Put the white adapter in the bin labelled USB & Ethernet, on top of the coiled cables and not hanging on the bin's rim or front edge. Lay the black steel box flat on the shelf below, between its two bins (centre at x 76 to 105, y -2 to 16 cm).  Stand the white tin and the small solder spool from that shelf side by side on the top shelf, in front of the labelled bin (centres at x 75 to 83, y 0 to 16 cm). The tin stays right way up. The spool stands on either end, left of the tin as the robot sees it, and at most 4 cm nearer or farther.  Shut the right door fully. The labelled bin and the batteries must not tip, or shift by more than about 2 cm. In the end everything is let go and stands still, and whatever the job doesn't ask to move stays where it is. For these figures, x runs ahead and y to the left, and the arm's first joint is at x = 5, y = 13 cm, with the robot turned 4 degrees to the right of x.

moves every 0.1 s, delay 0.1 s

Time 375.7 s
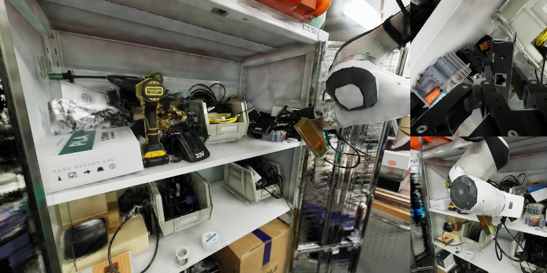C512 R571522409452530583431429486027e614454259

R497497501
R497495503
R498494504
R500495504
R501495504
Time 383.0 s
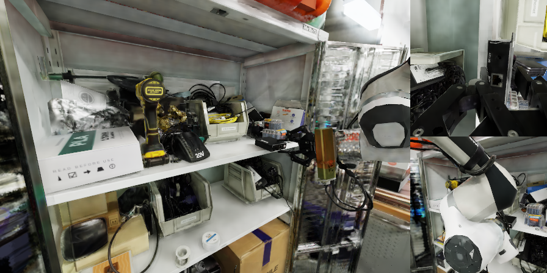C512 R572539396437522575486402517036e618453257

R500501501499500499510
R500499501500500499508
hold
hold
hold
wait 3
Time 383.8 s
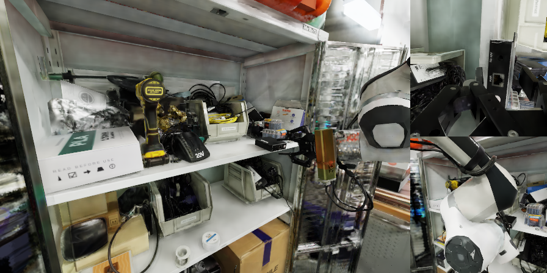C512 R572539396437522575485402517046e618453257

hold
R498501503502501503500
R496501506505502506500
R494500509508503508500
R493501510510503509500
R495503507508503507500
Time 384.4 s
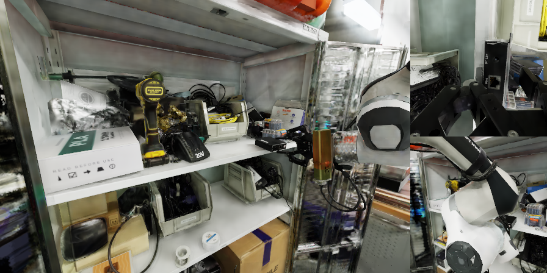C512 R571538398437516576489401513046e617454259

R498503503506502505500
R500501501504502503500
R502498499503501503500
R502497499502501503500
R502497499502501503500
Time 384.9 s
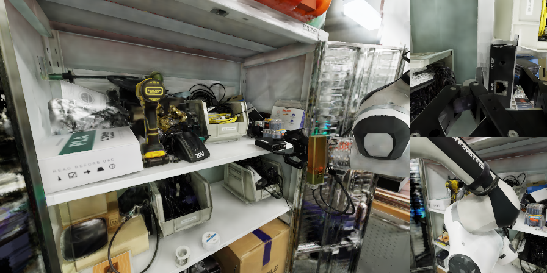C512 R570540400438511577492401508046e615455262

R501499498
R501500497
R500501498
R500500499500500500482
R500499499500500500482
